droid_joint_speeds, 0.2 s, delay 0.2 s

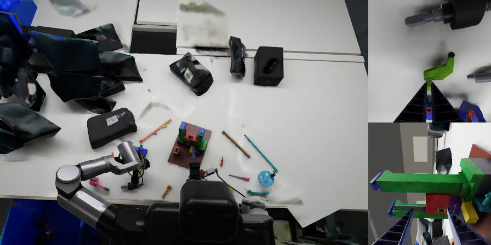R joints -25 -18 81 -95 76 84 100, 383 -12 122, 100 -3 2, 2 -3 -100, 58. L joints -59 80 -78 -118 -109 -60 30, 297 275 30, 0 -1 -100, 1 100 -1, 10. Camera 55 48 1298, 38 0 -93, 4 -100 2

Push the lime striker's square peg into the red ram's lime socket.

[-0.09, -0.15, 0.13, -0.20, 0.21, 0.09, -0.68, 0.45, 0.09, 0.18, 0.21, -0.37, -0.47, 0.64, -0.24, 1.00]
